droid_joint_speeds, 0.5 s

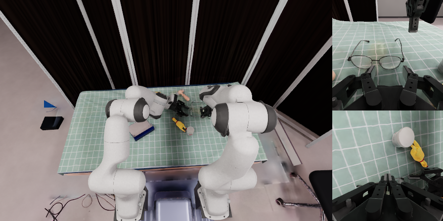R joints -1 10 -5 -139 38 141 108, 481 -246 95, 2 37 -93, 17 91 37, 1. L joints -4 50 -18 -98 -69 127 92, 564 -143 36, -15 -88 -46, -99 16 3, 58. Camera -193 16 1187, 56 0 -83, -3 -100 -2

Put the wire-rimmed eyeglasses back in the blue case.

[0.00, 0.04, 0.01, 0.00, 0.03, 0.03, -0.03, 1.00, 0.01, -0.02, 0.01, -0.02, 0.01, -0.02, 0.00, 0.32]
